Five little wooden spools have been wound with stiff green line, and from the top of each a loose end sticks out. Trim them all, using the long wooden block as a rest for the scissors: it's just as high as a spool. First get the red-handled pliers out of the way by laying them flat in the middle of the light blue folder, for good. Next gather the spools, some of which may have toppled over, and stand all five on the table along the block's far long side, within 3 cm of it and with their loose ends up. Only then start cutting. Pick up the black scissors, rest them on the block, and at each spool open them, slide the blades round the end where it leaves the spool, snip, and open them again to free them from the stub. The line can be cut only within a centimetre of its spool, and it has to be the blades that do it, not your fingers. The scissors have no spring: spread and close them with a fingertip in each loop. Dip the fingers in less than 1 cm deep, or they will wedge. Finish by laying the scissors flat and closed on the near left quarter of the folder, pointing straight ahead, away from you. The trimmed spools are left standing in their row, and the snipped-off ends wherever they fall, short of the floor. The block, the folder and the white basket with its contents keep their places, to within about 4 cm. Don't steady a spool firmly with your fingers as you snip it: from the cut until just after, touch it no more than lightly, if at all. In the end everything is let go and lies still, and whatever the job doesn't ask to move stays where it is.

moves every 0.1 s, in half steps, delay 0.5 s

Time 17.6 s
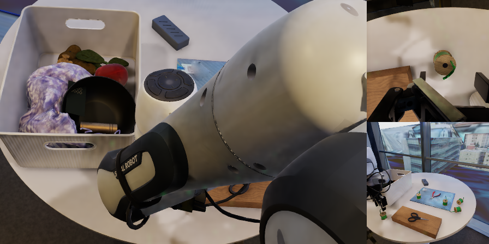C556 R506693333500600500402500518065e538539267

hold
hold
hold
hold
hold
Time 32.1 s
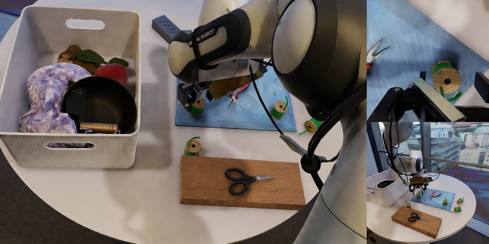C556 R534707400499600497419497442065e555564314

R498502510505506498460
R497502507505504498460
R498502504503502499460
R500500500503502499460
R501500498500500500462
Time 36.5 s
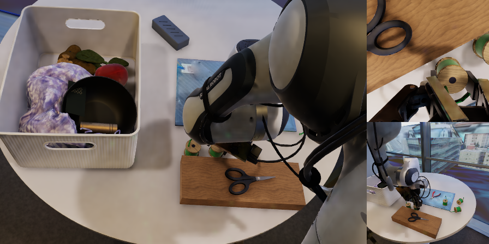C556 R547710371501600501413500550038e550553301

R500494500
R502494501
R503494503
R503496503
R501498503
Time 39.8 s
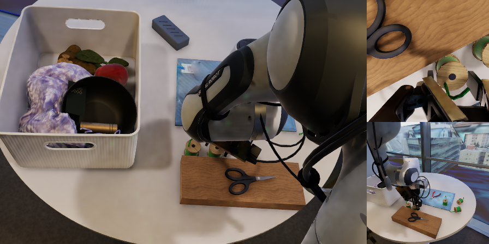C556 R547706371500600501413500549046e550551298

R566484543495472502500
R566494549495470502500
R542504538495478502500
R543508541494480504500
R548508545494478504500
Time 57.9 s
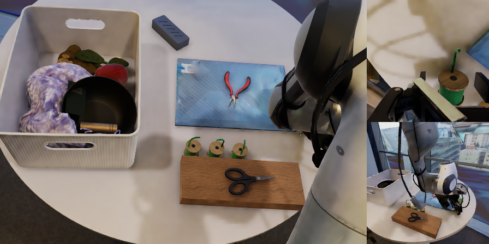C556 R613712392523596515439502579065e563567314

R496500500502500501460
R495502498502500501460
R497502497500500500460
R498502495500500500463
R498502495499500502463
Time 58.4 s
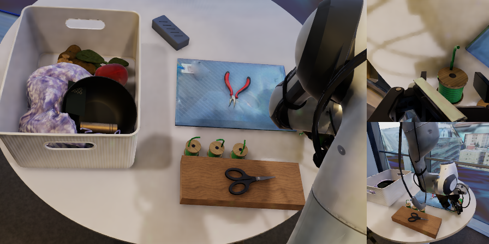C556 R613711393523596517439500580049e563567314

R498502495497498501463
R498502495
R498502495
R498502495
R498502495
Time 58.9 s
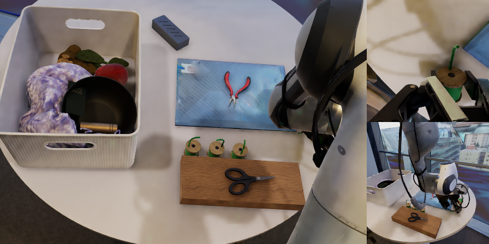C556 R613711393522596517440500580038e563567314

R498482495
R498464495496498505490
R491438490488492512490
R484412486482488521490
R478408486477482527490
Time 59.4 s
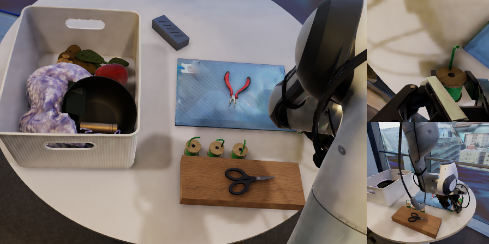C556 R613711393522596517439500580038e563566314

R472412485474480530490
R465436485471476531490
R459460484468476532490
R458476486466476531490
R460486487465476530490
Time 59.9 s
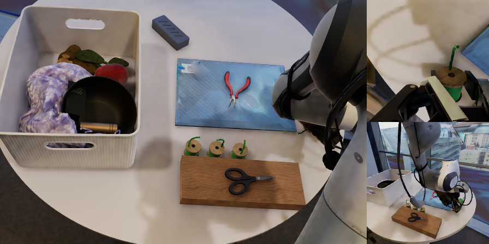C556 R610706391513599511435500576038e566563310

R465492491463476529490
R466498492464476528490
R469500495462478527490
R469502495460478526490
R471500496459478523490
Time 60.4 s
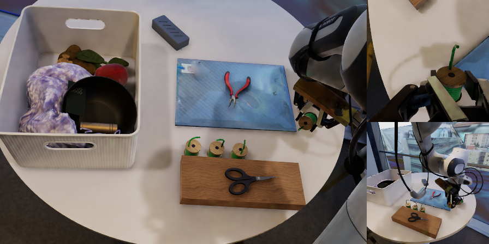C556 R599698384490599488422500563038e570561306

R473500497458478521490
R476500496457478518490
R478500495456476515490
R481502494454474510490
R485504494453472508490
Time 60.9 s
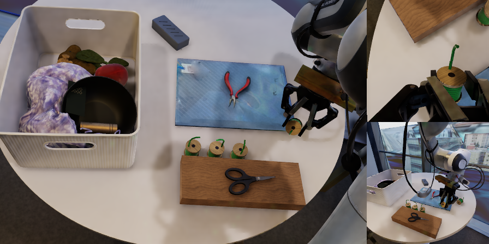C556 R589697379476589462413498550038e573569312

R486504492453472503490
R488504492451472502490
R488504492452470499490
R490504493452470499490
R499510497461476494490
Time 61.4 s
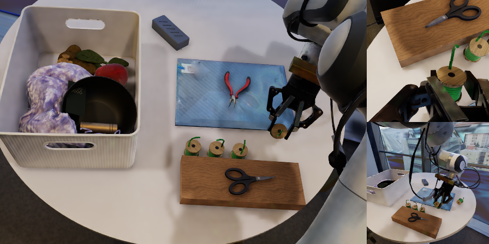C556 R580697375470573439408494538038e573582321

R506514501470480489490
R517518501482488486490
R524516500489492484490
R529512498494494484490
R530508496496494485490
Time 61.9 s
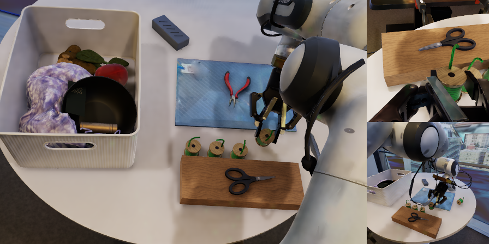C556 R571697370477548416403493523038e570601330

R531510494497494483490
R530512491497496483490
R531510494497496483490
R530512491498496484490
R531514490499496482490
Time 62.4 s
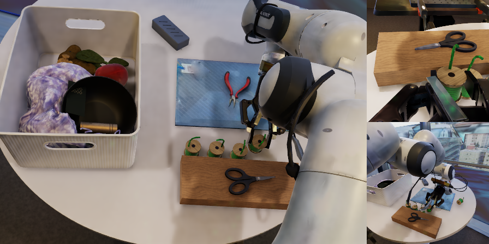C556 R570701368479544413402493520038e568611333

R530516491499496482490
R531516490499496482490
R531520490501494483490
R529522489501494483490
R530514491499494482490
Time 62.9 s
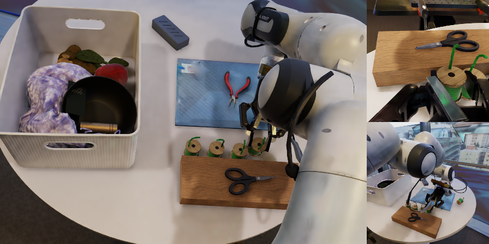C556 R570703367478542412402493520038e568612333

R531506494499496482490
R531502499501496483490
R532502501501496483490
R530502500501496483490
R524500500500496485490
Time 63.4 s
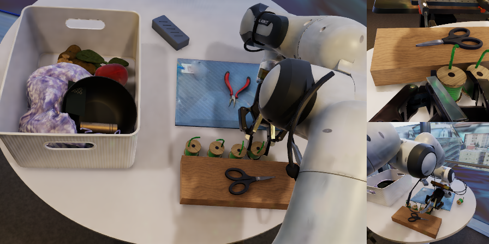C556 R570705366478542412402493520038e568612332

R515496500499498487490
R506494501500498491490
R499494502501498494490
R497496501
R496498498
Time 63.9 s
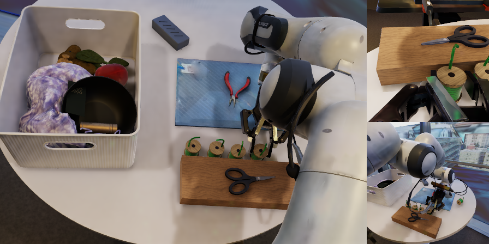C556 R573706365481543412402496519038e568612332

hold
hold
hold
hold
hold
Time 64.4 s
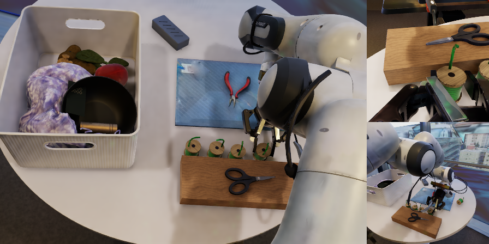C556 R574706366484544412402500518038e567611333

hold
hold
R502502505
R504506511
R504506511
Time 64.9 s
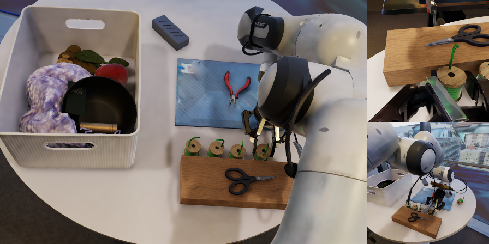C556 R574706365484544412402501518038e567610333

R504506511
R503506508499500502514
R501506507499500502509
R502506505499500502509
R501504503
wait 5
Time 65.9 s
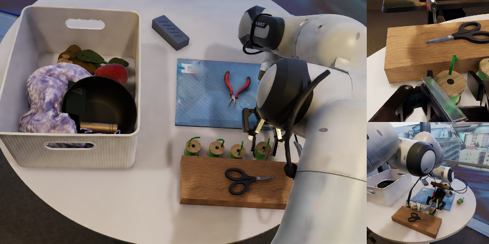C556 R574707366484545412402501518047e567611333

hold
hold
R498484499
R498468499
R500436500
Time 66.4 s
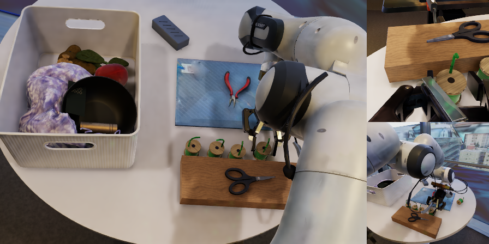C556 R574707366484544412402500518047e567612333

R500408500
R500396500
R498396495
R496418489
R494438484
R493464482
R493482482
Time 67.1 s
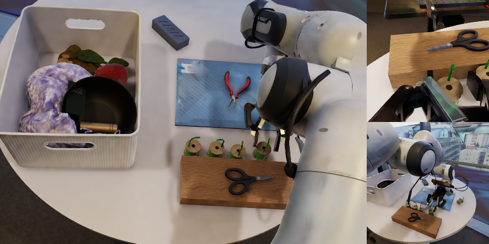C556 R575698368484544412402500518047e567609332

R493490482
R494492484
R495492487
R494492489
R493492490
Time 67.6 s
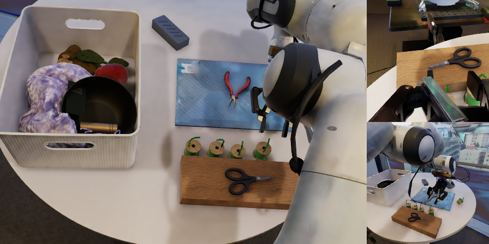C556 R575687368485544412402501517047e567602331

R494496493
R495502496
R496508498
R496510500
R497508503
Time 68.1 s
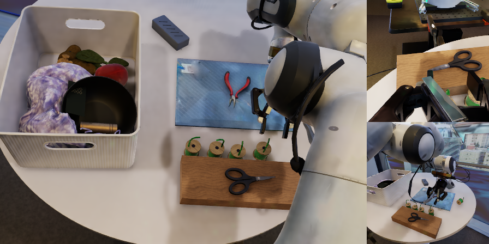C556 R575686367485544411402501517047e567600331

R497504503
R498502504
hold
hold
hold
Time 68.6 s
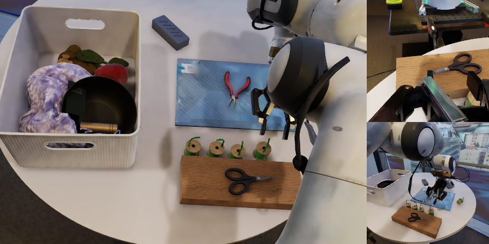C556 R574686366484544411402500517047e567598330

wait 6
R513502519510504498518
R526506536519504496518
R544510554531508494516
R556508566538508493507
R548504554531508494500
R549504557534506493500
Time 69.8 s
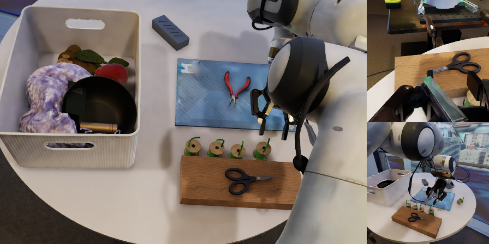C556 R574687367484545412402500518049e567597330

R551508562536506492500
R541510551532504492500
R543508550532504492500
R547510552535504491500
R541510540530504491500
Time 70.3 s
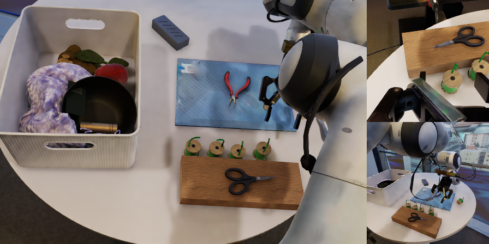C556 R584689379482565426403500524065e570594328

R545510542532504492500
R547510547535504491500
R538508537530502491500
R541508540531504490500
R544510544534504489500
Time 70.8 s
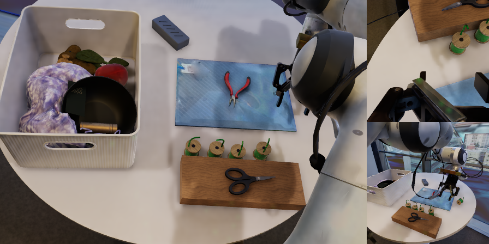C556 R593692392484582445404500529065e573590325

R537510536528502491500
R539510539529504489500
R539512539532504488500
R534510537529502489500
R529510528525502489500
